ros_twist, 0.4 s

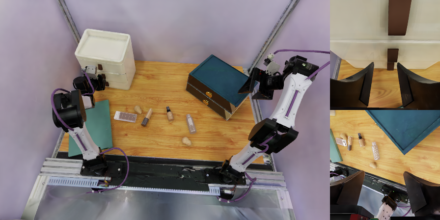R 313 -359 302, 45 45 -77, 6 -88 -48, 85. L 494 407 115, 97 -10 -20, -10 -99 -1, 46. Camera -182 6 949, 51 1 -86, 5 -100 3

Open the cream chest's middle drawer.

right_twist: {linear: {x: 0.000, y: 0.000, z: 0.000}, angular: {x: 0.00, y: 0.00, z: 0.00}}
right_gripper: {position: 0.085}
left_twist: {linear: {x: 0.006, y: -0.001, z: -0.002}, angular: {x: 0.00, y: 0.00, z: -0.02}}
left_gripper: {position: 0.046}
